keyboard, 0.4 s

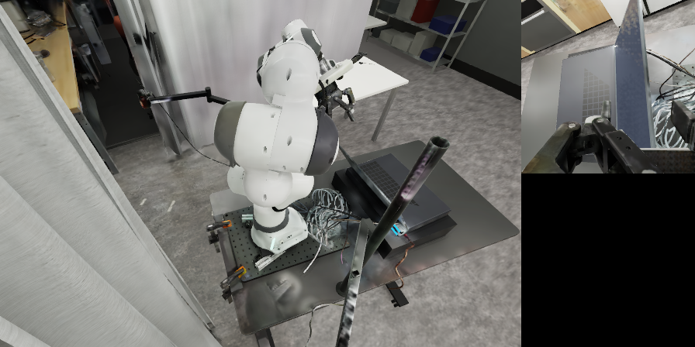R 276 526 692, 54 71 -45, -84 43 -33, 59. Camera 957, 0 74 67, 100 0 0

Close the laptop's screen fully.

> d1 f27 s7 k1 e1 l3 x20
